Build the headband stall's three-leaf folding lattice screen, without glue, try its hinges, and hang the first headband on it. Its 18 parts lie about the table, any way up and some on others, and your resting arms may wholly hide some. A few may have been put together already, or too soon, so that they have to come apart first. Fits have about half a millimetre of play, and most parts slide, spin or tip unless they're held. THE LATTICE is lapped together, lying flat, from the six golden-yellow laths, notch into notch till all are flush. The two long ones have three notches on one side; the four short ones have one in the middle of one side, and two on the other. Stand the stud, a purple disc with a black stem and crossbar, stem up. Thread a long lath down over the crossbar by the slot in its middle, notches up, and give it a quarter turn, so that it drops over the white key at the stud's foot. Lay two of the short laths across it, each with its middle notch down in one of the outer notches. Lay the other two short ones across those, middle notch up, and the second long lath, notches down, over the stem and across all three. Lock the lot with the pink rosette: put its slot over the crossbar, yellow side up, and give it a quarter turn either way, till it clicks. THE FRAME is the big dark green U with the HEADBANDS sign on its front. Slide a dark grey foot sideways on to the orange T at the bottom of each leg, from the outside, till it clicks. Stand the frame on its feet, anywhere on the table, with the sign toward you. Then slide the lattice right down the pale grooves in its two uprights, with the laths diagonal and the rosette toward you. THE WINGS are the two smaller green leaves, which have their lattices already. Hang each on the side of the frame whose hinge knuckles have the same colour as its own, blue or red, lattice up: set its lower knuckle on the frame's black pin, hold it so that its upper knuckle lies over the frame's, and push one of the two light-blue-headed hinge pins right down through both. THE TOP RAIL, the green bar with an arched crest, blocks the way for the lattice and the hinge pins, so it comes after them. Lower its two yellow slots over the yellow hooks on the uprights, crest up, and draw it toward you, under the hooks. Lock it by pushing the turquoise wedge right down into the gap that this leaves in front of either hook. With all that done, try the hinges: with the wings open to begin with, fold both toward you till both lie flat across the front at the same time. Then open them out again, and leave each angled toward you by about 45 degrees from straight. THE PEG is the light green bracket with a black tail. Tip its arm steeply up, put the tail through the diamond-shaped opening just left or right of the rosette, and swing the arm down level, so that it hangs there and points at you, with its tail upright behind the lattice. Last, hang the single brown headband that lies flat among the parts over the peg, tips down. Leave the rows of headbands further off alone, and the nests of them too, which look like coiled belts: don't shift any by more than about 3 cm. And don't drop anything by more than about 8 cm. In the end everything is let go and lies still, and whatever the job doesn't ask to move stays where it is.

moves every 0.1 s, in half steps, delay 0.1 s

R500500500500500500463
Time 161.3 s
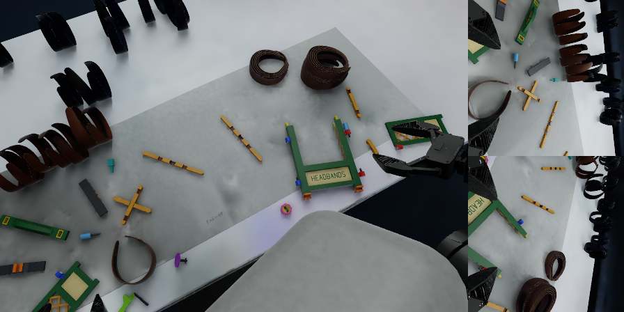C568 R589661326438557554565499576093e608644213 L417664239486559580598500518092e482623126

R500500500500500500464
R500500500500500500469
R500500500500500500486
hold
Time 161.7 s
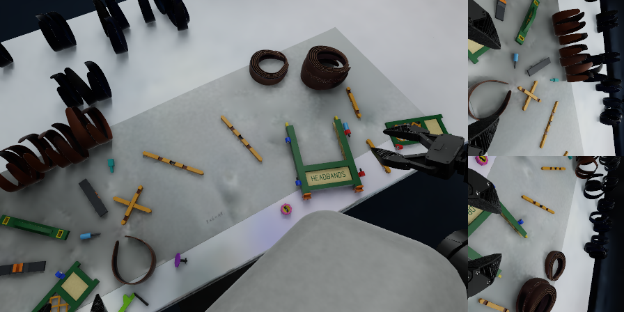C568 R589661326438557554565499576058e608644213 L417664239486559580598500518092e482623126

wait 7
R497502503e499500502
R485508507500498500500e499502504
R467516514501496503500e499504508
R450524520501494503500e498506512
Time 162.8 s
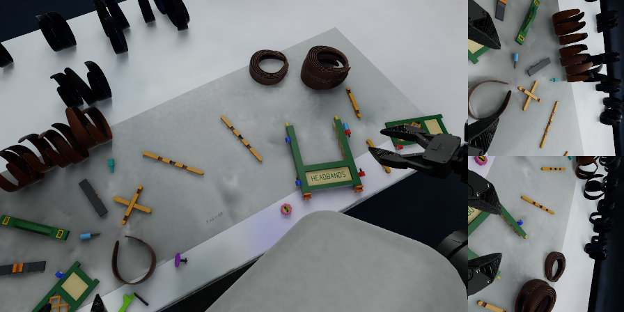C568 R587662327438557553564499576057e608644214 L417664239486559580598500518092e482623126

R432532524501490504500e498508518
R415538524501488504500e497510520
R400544523501488504500e496510522
R382548519502486507500e494510523
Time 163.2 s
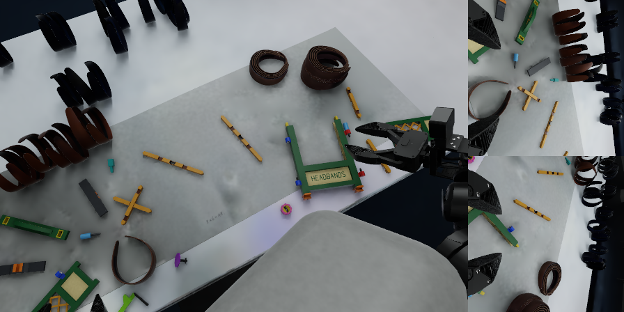C568 R572669332433555550560500580057e607646217 L417664239486559580598500518092e482623126

R367552509502484507500e493512525
R356556497500482506500e493512525
R346556484501480504500e492512527
R340556471501480504500e492512527
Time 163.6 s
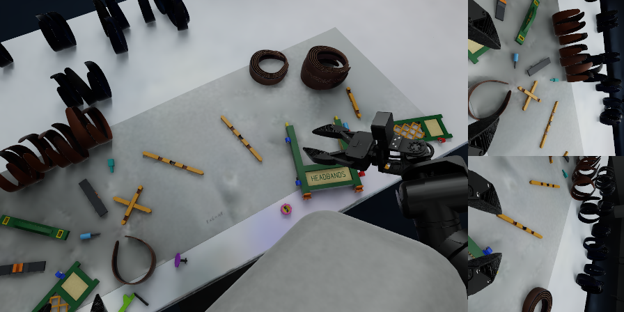C568 R546679334426552543551501586057e606648222 L417664239486559580598500518092e482623126

R334554452499480504500e492510527
R335554433499478504500e493510525
R338552418501478504500e492508523
R348552402499478502500e492508521
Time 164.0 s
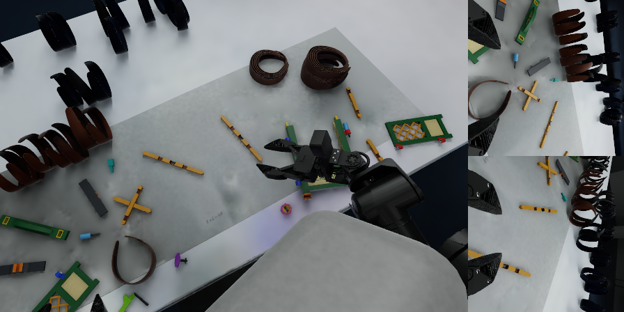C568 R514690324420549534540502592057e604650227 L417664239486559580598500518092e482623126

R358548387500478500500e493506519
R372544379502478501500e496506518
R387542367499478502500e496504516
R405540363500480500500e499502515
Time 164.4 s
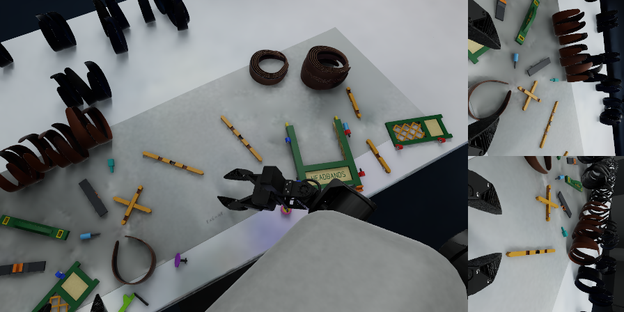C568 R486699303415548523526501596057e603651230 L417664239486559580598500518092e482623126

R422536365500480500500e500502513
R436534366500482500500e498502510
R451530378501484498500e500502511
R463524384501484498500e501500509
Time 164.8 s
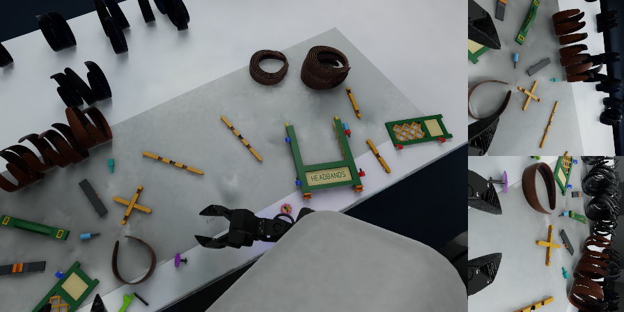C568 R471706277413548513515501599057e603651232 L417664239486559580598500518092e482623126

R475518404502488501500e502500507
R486516422500490500500e502500505
R493514442501492498500e501500504
R495508468e501500504
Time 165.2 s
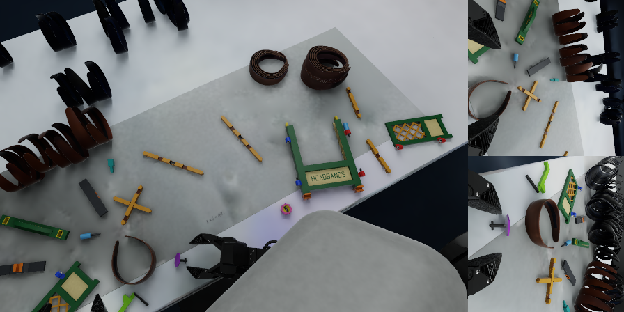C568 R466709258412548506507501600057e603651233 L417664239486559580598500518092e482623126

R498504487e501500503
hold
hold
hold
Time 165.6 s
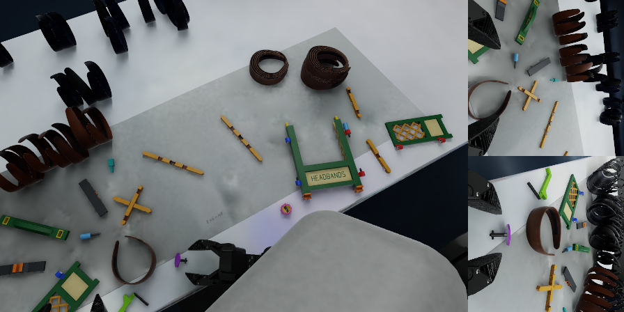C568 R466710256412548505506500600057e603651234 L417664239486559580598500518092e482623126

hold
R493504502
R487508502
R483510500
R485508501
R487506502
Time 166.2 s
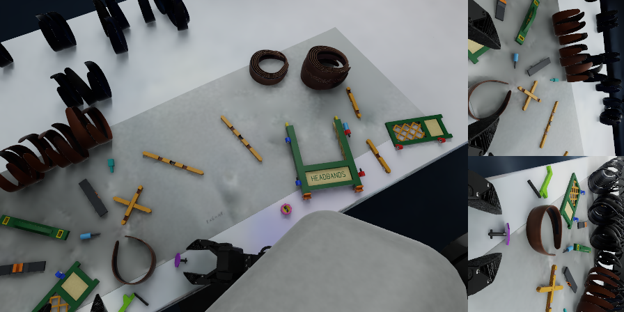C568 R464712256413548505506500600057e601652234 L417664239486559580598500518092e482623126

R487504502
R487504500
R487504500
R489504500
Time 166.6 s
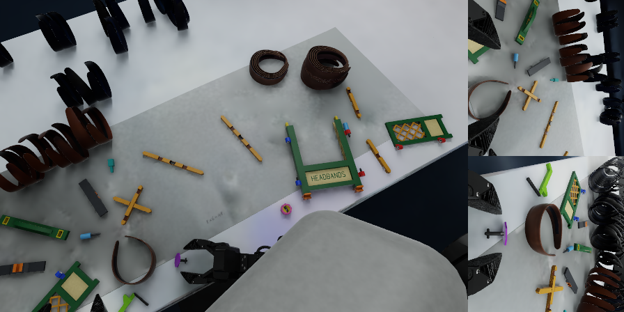C568 R462713256413548505506500600057e599653234 L417664239486559580598500518092e482623126

R489504500
R492504499
R492502499e497502514
R492502499e496502516
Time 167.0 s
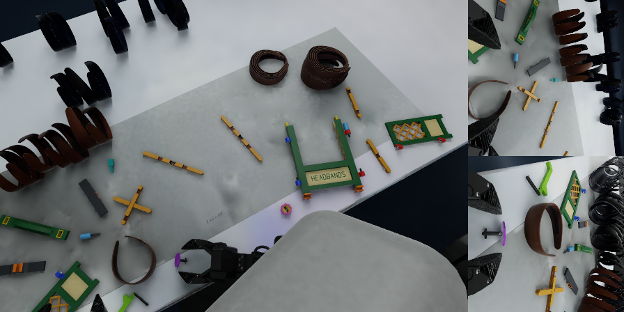C568 R460714256413548505506500600057e597654235 L417664239486559580598500518092e482623126

R494504500
R494508500
R492506499
R490502498
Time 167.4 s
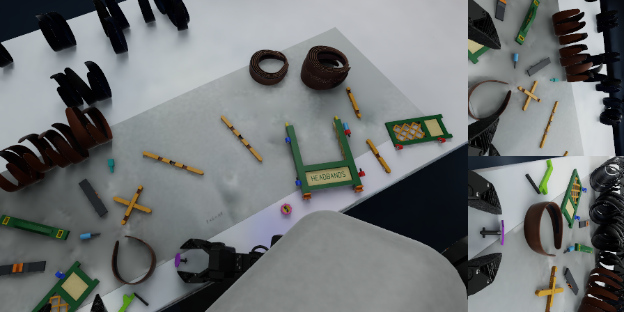C568 R459715257413548505506500600057e596654237 L417664239486559580598500518092e482623126

R492502499
R492502499
R492502499
R494500498499498502460e497502514
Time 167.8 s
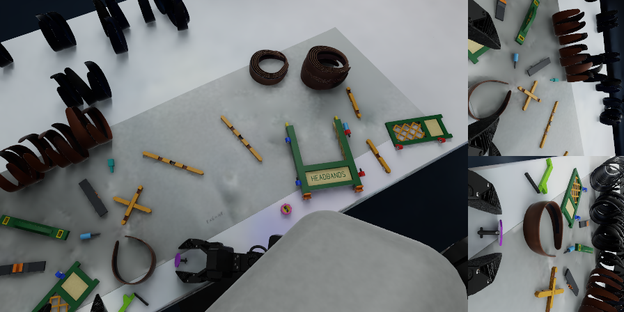C568 R458715257413548505506500600057e595655237 L417664239486559580598500518092e482623126

R496500499500498500460e500500513
R500502500501500498460
R501502498500500500464
R503502499500500500464
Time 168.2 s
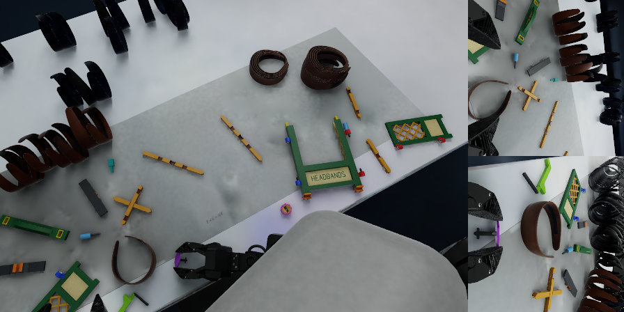C568 R457715257412548505505500600038e594655239 L417664239486559580598500518092e482623126

R503502499498500499464
hold
hold
hold
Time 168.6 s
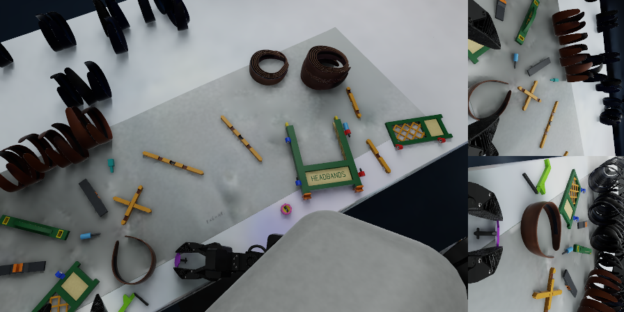C568 R457715256412548505505500600038e595655239 L417664239486559580598500518092e482623126

hold
R504492506508486501490
R509484512515472501490
R505484517514480503490
R501476515513480505490
R505474508516470504490
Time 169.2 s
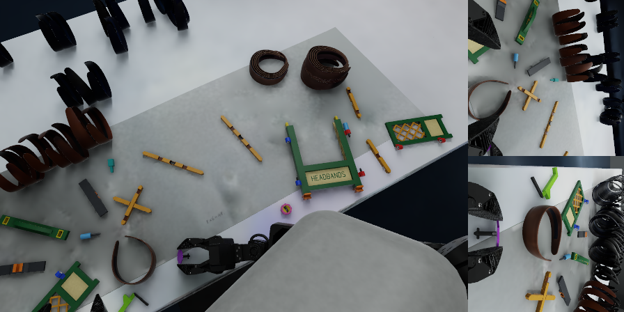C568 R459714258412548495491493599038e596654246 L417664239486559580598500518092e482623126

R502480518514480503490
R500480517514480503490
R505478508518470502490
R509478522523468502490
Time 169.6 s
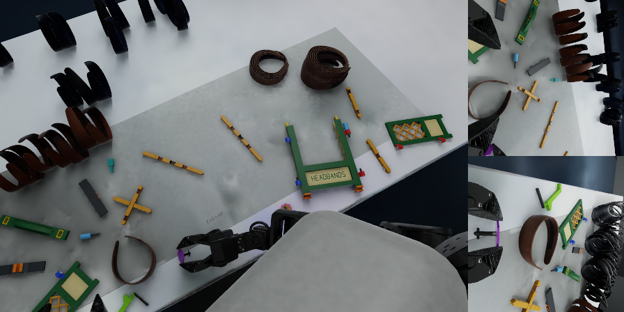C568 R460710259414548484474484595038e598652254 L417664239486559580598500518092e482623126

R508480520523468502490
R508484520523468500490
R510488521526468499490
R510488521527470497490
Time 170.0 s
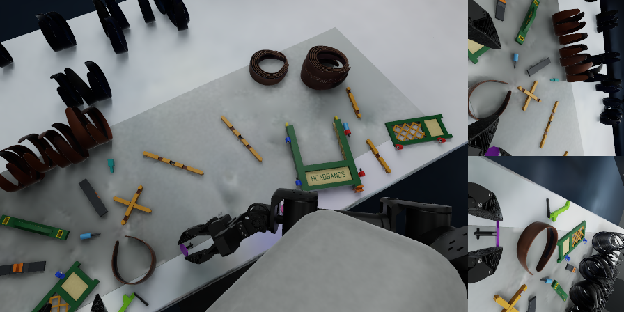C568 R463707263419551472453470583038e597649265 L417664239486559580598500518092e482623126

R510490519527470497490
R508488518527470497490
R510490521527472495490
R510492521529472496490
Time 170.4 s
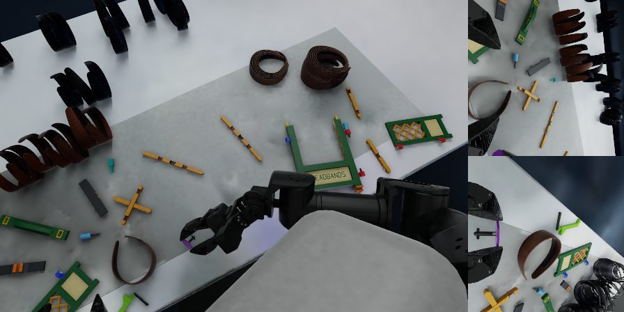C568 R465706266427560466436459564038e596646275 L417664239486559580598500518092e482623126

R508490518529472496490
R509490516530474494490
R509490516530474494490
R509490516530474494490
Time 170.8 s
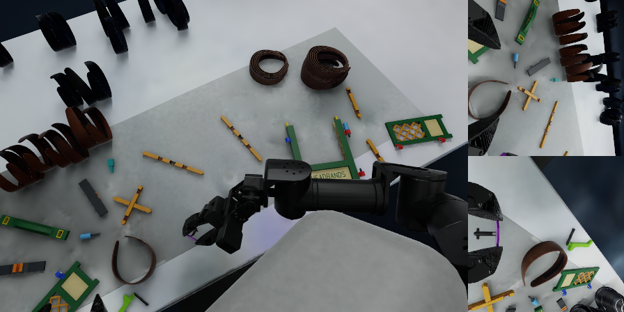C568 R468705270437570467423451542038e593642282 L417664239486559580598500518092e482623126

R508492518532476495490
R509492516532476493490
R510494512531476492490
R508494514532478493490
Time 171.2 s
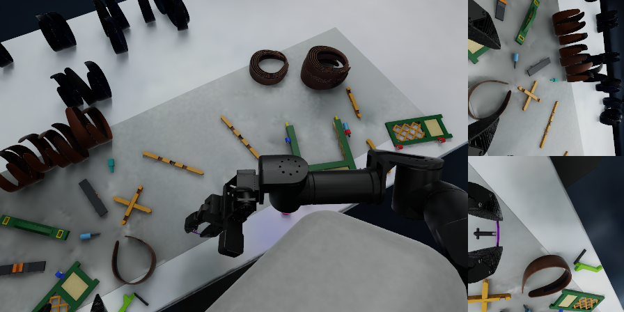C568 R471705274447581474415450517038e591639287 L417664239486559580598500518092e482623126

R510496514532478493490
R509496512532480493490
R506496513534482493490
R507496511534482493490
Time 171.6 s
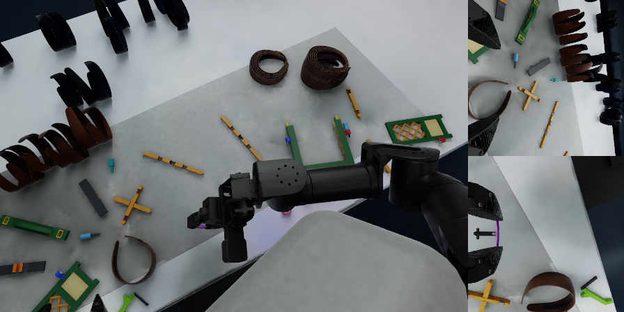C568 R474705278455589488411455494038e588637290 L417664239486559580598500518092e482623126

R509498512532482493490
R509500512533484491490
R507500511535484491490
R505502508534484493490
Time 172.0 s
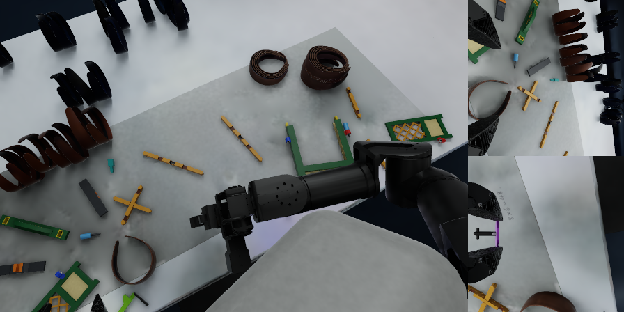C568 R477706282462592506410465474038e586636292 L417664239486559580598500518092e482623126

R509504512534486493490
R505502504520490497490
R502504501516492497490
R503504510521494495490
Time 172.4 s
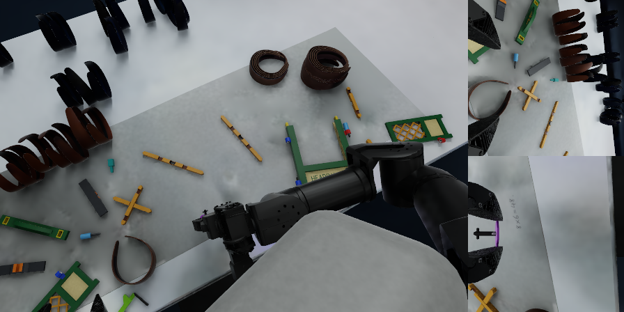C568 R479707285465591522411475461038e584636292 L417664239486559580598500518092e482623126

R505508504521492495490
R501506503516494497490
R503506503513496498490
R503506503513496498490
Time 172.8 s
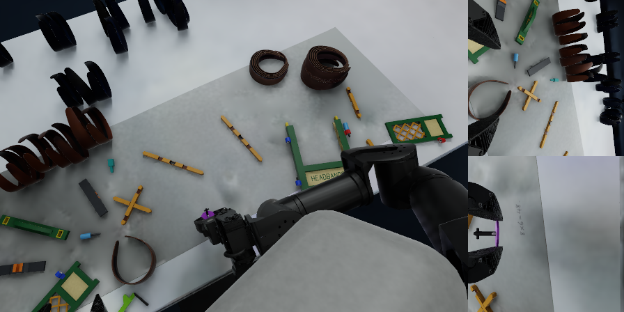C568 R480708287466588533412483455038e582637291 L417664239486559580598500518092e482623126

R506510502512496496490
R502508501511496498490
R501506503511496498490
R504508501510496497490
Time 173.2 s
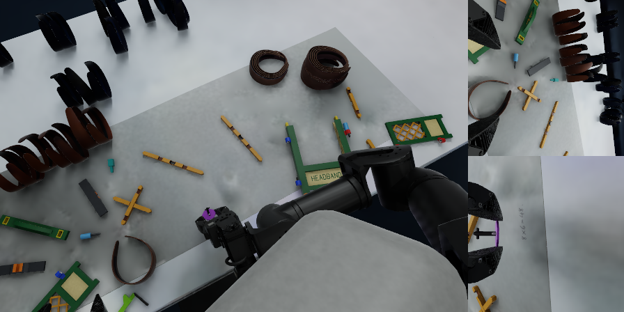C568 R480709288467586540413488453038e582638291 L417664239486559580598500518092e482623126

R500504500507496498490
R500504500507496498490
R502506501509496499490
R504508501510496497490
